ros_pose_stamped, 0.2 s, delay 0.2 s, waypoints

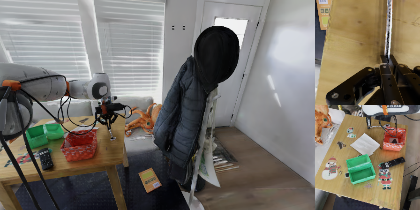R 711 -101 14, -4 -1 -100, -49 87 1, 8. Camera 15 -434 478, 92 2 -39, 3 -100 1
pose: {position: {x: 0.7106, y: -0.1015, z: 0.0141}, orientation: {x: 0.256, y: -0.966, z: -0.001, w: 0.022}}
gripper: {position: 0.0077}

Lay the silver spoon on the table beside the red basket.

pose: {position: {x: 0.7245, y: -0.1007, z: 0.0095}, orientation: {x: 0.272, y: -0.962, z: 0.000, w: -0.001}}
gripper: {position: 0.0005}
